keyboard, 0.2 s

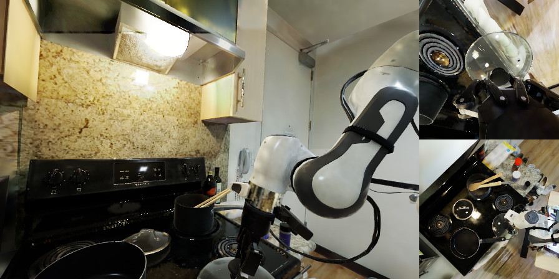R 88 311 412, -26 97 2, -7 0 -100, 53. Camera 373, 0 -1 100, 100 -5 0

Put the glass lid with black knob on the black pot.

> a6 r6 w19 x41
